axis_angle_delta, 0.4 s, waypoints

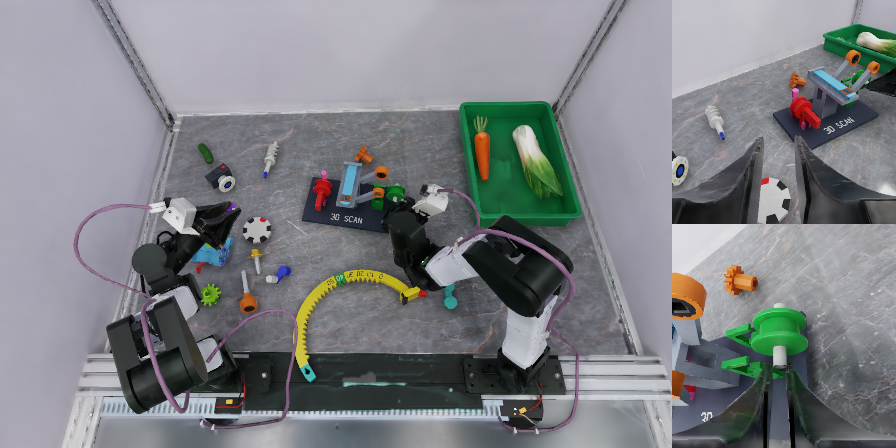R 382 -77 73, 97 -5 -23, -16 -85 -50, 9. L 298 278 204, 77 -62 15, -63 -78 1, 23. Camera -149 24 948, 48 4 -88, 1 -100 -4

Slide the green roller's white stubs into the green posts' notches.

right position: -0.1 0.3 -0.2; rotation: -0.08 0.50 0.86 0.5; gripper: 0.0
left position: 0.0 0.0 0.0; gripper: 2.3
